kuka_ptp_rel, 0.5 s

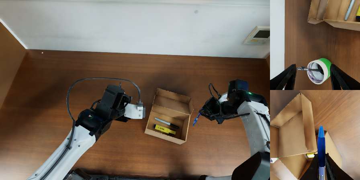R joints -15 95 73 -64 -21 31, 319 -269 143, 17 33 -93, -67 -65 -35, 11. L joints -27 75 59 -32 7 67, 319 64 213, 55 -41 -73, -81 -3 -59, 50. Camera 69 33 848, 45 2 -89, 5 -100 0

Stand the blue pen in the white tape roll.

R: PTP_REL {A1 7.78, A2 2.13, A3 4.58, A4 -1.44, A5 -3.30, A6 2.25}
R: GRIP(6.6)
L: PTP_REL {A1 -3.63, A2 -2.00, A3 -0.05, A4 -0.91, A5 -1.15, A6 6.76}
L: GRIP(49.6)
